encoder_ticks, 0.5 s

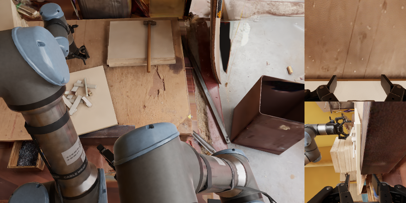R joints 17 -127 -143 -94 -34 274, 223 185 20, 63 77 -3, -5 0 -100, 49. L joints -71 -117 -104 -49 90 -3, 601 375 32, 0 1 -100, 37 -93 0, 87. Camera -23 -24 909, 47 3 -88, 8 -100 1
2239,605,427,982,1661,5167,49,1243,713,866,1493,3074,2017,87

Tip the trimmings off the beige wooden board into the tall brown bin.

2237,602,428,981,1657,5171,48,1242,701,867,1504,3074,2017,87
